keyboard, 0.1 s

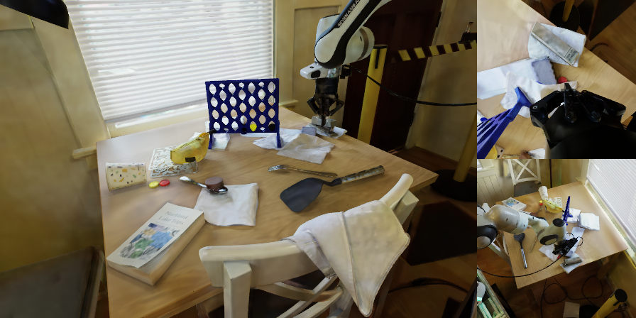R 288 379 925, 2 100 3, 85 0 -53, 0. Camera 459, -3 48 87, 100 7 0

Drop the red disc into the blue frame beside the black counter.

> d1 f3
